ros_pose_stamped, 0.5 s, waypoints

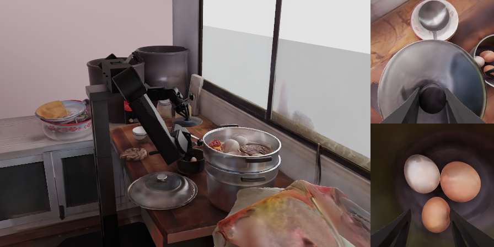R 339 -54 55, 13 18 -97, 1 -98 -18, 53. L 431 153 238, 44 -30 -85, -57 -82 -1, 34. Camera -326 -1710 923, 35 87 -34, 93 -37 0
right_pose: {position: {x: 0.3386, y: -0.0542, z: 0.0552}, orientation: {x: -0.994, y: 0.003, z: -0.066, w: 0.091}}
right_gripper: {position: 0.0529}
left_pose: {position: {x: 0.4306, y: 0.1531, z: 0.2378}, orientation: {x: 0.917, y: -0.287, z: 0.265, w: 0.079}}
left_gripper: {position: 0.0344}

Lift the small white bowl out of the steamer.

right_pose: {position: {x: 0.3271, y: -0.0732, z: 0.1242}, orientation: {x: -0.973, y: 0.002, z: -0.176, w: 0.148}}
right_gripper: {position: 0.0530}
left_pose: {position: {x: 0.4295, y: 0.1517, z: 0.2363}, orientation: {x: 0.918, y: -0.286, z: 0.265, w: 0.079}}
left_gripper: {position: 0.0299}
